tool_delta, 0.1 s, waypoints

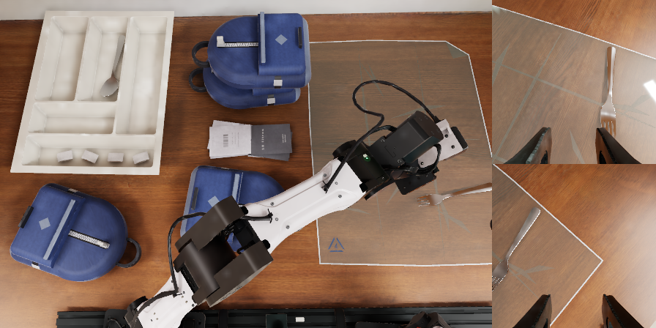R 494 684 100, 37 87 33, 66 0 -75, 35. L 328 732 256, 71 65 26, 37 -3 -93, 30. Camera 896, -2 95 32, 100 2 0

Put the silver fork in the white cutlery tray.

R500500500500500500499 L472519548501492499501
